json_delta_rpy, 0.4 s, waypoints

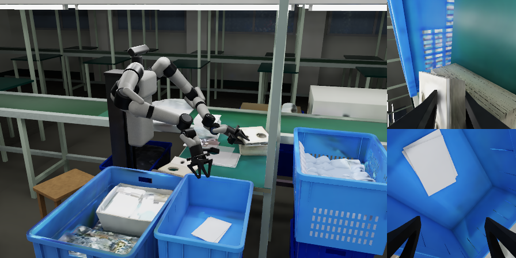R 496 -400 113, 37 -27 -89, 72 -51 46, 70. L 590 98 92, 86 14 -49, -48 -8 -87, 28. Camera 898 -1663 812, -31 89 -34, 94 33 0

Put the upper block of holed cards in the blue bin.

{"right": {"position": {"x": 0.0, "y": -0.2, "z": -0.1}}, "left": {"position": {"x": 2.3, "y": -0.6, "z": 21.1}, "rotation": {"roll": -0.1, "pitch": 0.1, "yaw": 0.0}, "grip": 0.00}}
